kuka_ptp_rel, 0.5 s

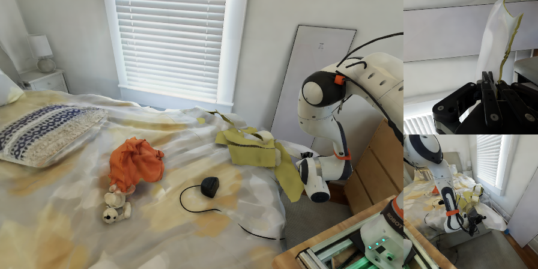R joints 7 68 -14 -125 -145 96 113, 512 -237 -5, 79 -60 -16, -6 19 -98, 7. Camera -68 646 712, 75 -35 -56, -40 -91 4

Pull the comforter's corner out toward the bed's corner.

PTP_REL {A1 0.18, A2 0.20, A3 -0.07, A4 0.13, A5 0.30, A6 -0.06, A7 0.26}
GRIP(0.4)
